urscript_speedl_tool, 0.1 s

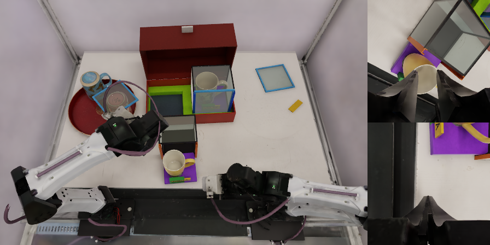R 107 911 256, -69 69 22, -4 -33 94, 0. L -119 770 363, -5 83 55, 67 -38 64, 28. Camera 981, -1 87 49, 100 1 0

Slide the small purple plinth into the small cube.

speedl(in_tool([0.145, -0.089, 0.090, -0.26, 0.06, -0.22]), a=5) # right
rq_move(255) # right
speedl(in_tool([0.201, -0.026, -0.003, -0.46, 0.17, -0.53]), a=5) # left
rq_move(172) # left
